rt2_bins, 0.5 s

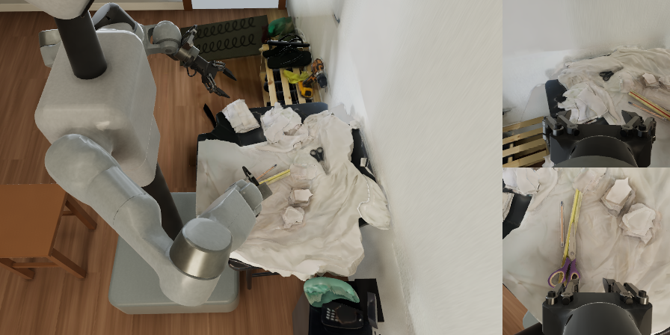R 345 -87 116, 3 39 -92, 57 -76 -31, 40. L 290 338 241, 77 -20 -61, -27 -96 -2, 89. Camera 347 -623 1239, 1 52 -85, 100 -1 0

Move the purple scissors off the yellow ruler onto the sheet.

0 125 180 86 129 151 143 141 128 128 128 128 128 128 0
